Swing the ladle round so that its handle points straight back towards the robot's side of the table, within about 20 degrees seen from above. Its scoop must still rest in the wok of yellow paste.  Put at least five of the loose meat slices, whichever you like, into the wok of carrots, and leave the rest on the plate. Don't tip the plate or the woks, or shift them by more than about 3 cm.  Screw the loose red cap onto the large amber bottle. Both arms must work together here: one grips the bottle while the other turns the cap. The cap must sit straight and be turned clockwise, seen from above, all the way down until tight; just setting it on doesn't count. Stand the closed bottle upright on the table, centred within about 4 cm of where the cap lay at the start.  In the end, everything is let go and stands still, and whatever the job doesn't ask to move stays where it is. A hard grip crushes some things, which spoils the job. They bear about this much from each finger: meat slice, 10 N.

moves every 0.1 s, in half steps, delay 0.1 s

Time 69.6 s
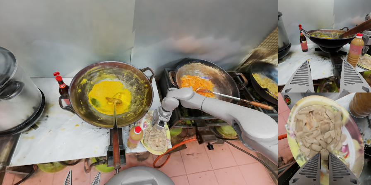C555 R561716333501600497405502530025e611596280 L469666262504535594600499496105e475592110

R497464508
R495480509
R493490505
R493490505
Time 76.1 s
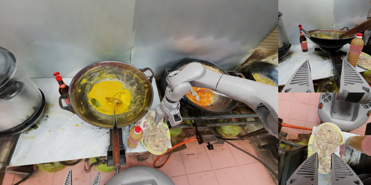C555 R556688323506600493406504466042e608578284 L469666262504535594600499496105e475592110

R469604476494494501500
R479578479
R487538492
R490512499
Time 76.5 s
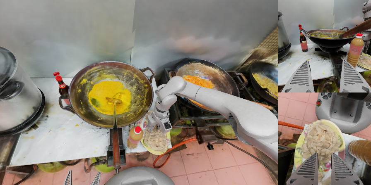C555 R553704319507599490407503463042e600590282 L469666262504535594600499496105e475592110

R492500503
R494498503
R494498503
R494498503
R495498503
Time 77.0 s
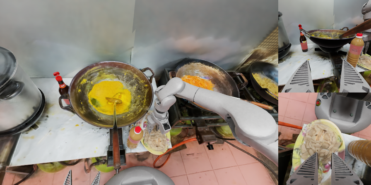C555 R552704320507599490407503464042e600591282 L469666262504535594600499496105e475592110

hold
hold
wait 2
R504518501
R508538501500498498500
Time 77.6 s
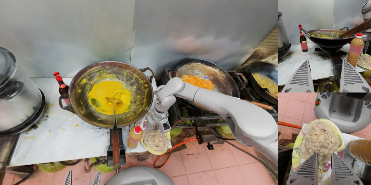C555 R552705321506599491407502464042e599592282 L469666262504535594600499496105e475592110

R507542495
R502536488
R503524490
R503516492
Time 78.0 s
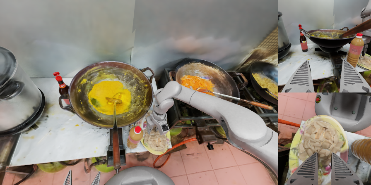C555 R552711320507599491407503463042e597595281 L469666262504535594600499496105e475592110

R505512493500500500496
R505510493
R506506499
R506502501
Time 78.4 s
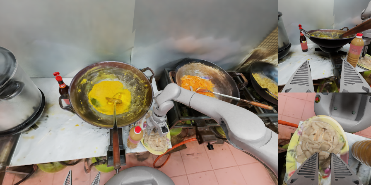C555 R553713319506599491407502463038e598596280 L469666262504535594600499496105e475592110

R504502501
R504502499
R504502499
R504502499
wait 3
R500500500500500498495
R500500500500500498495
hold
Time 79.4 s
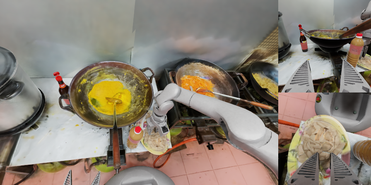C555 R553713320507599492407504463033e597596280 L469666262504535594600499496105e475592110

hold
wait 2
R498488500
R498476502
R497462508
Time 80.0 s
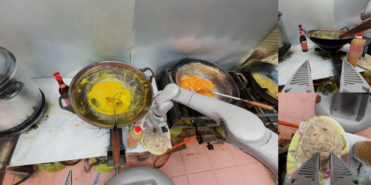C555 R553712319507599491407504463033e598595281 L469666262504535594600499496105e475592110

R499452510
R499466508
R499484508
R499494506
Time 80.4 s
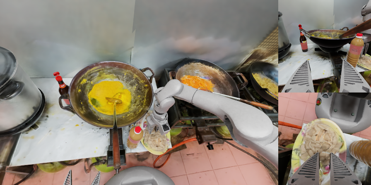C555 R553706319508599491407504463033e599592282 L469666262504535594600499496105e475592110

R497494506
R497494506
R497494506
R497494504
R498496502
hold
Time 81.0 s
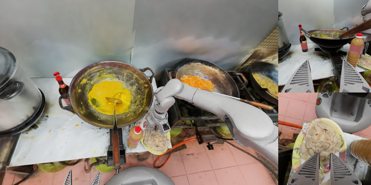C555 R553706320508599491407504463033e600591282 L469666262504535594600499496105e475592110

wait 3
R509456505
R519410511
R535382525510516499500
R546376533520532499500
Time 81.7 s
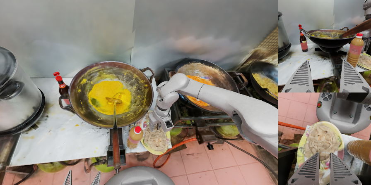C555 R555692320507599492406504466033e607581283 L469666262504535594600499496105e475592110

R558378544528546500500
R564380551530550502500
R570388560532550504500
R571396568531550506500
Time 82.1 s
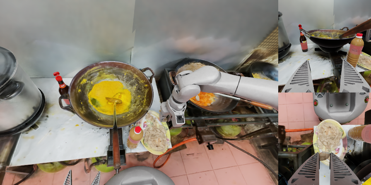C555 R564672328506600506400507494033e625565280 L469666262504535594600499496105e475592110

R576410579531550508500
R579422586531548510500e567454453
R584440596533548513500e561468454
R578444608534548517500
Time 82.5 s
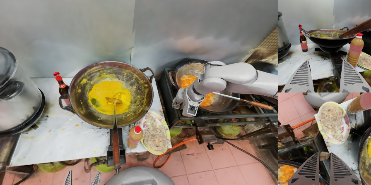C555 R581654345506596527405497531033e641556271 L469666262504535594600499496105e475592110

R580468610532546519500
R581488612532546520500
R580510612529546522500
R580530610527544524500
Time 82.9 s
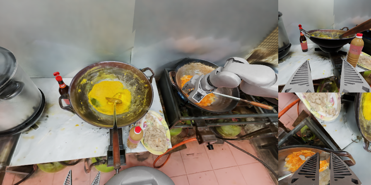C555 R594649368503588547421473556033e648559266 L469666262504535594600499496105e475592110

R574554605527542526500
R569568602527542526500
R559594585517532521500
R552610574510522514500e475588521
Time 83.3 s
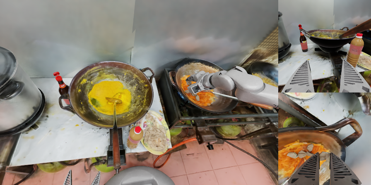C555 R606659390502579562444450566033e649570266 L469666262504535594600499496105e475592110

R534600545503512506500e473574519
R522596515
R508554503496500497509
R502522500498498498509
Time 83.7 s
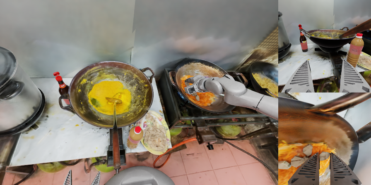C555 R611673397503578563449447568036e646580269 L469666262504535594600499496105e475592110

R500508498500500500506
R502508498
R504508499
R504506499
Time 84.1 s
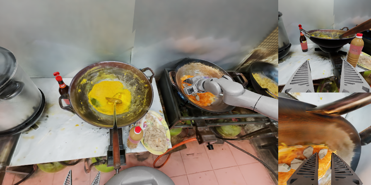C555 R610674396503578562449447568041e645581269 L469666262504535594600499496105e475592110

R504502501
hold
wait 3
R501464496
R499426492
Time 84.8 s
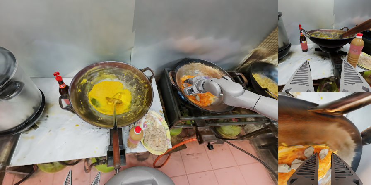C555 R610673395503578562449448569041e646579269 L469666262504535594600499496105e475592110

R496394485500500500529
R495386475502500498529
R493390463502498498516
R490396454e535474464
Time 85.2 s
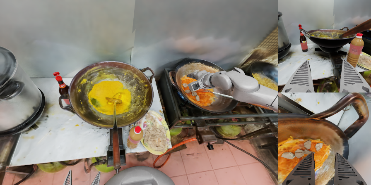C555 R609656391503579562449448569068e650573266 L469666262504535594600499496105e475592110

R491418460e528486472
R494446467
R498472482
R501484496
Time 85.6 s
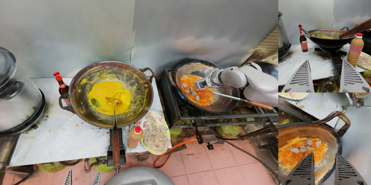C555 R607642383503578562449448568069e655569261 L469666262504535594600499496105e475592110

R502494500
R502496500
hold
hold
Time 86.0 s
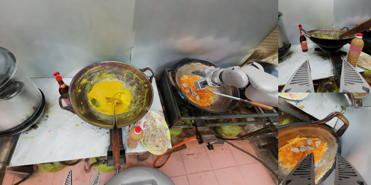C555 R607642383503578562449448568069e655569261 L469666262504535594600499496105e475592110

hold
hold
hold
hold
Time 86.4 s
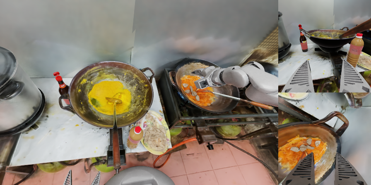C555 R607642383503578562449448568069e655569260 L469666262504535594600499496105e475592110

hold
hold
hold
hold
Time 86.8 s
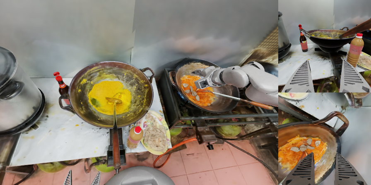C555 R607642383503578562449448568069e655569260 L469666262504535594600499496105e475592110

hold
hold
hold
hold
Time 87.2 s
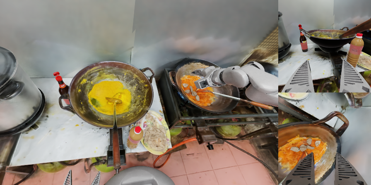C555 R608642383503578562449448568069e655569260 L469666262504535594600499496105e475592110

done
